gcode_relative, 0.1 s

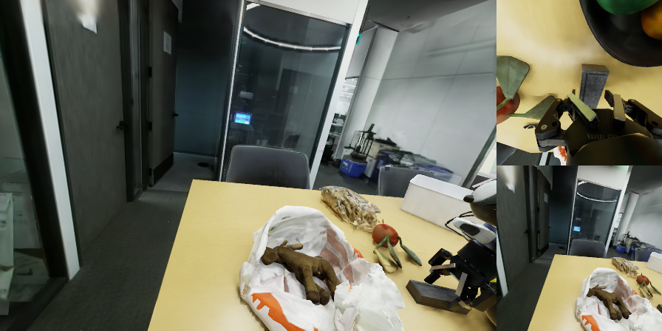R 432 -101 27, 5 30 -95, -99 17 0, 72. Camera 97 518 444, 93 -14 -33, -9 -98 16

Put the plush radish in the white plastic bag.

G91 G1 X0.0 Y0.0 Z0.0 A0.0 B0.0 C0.0 S72.4
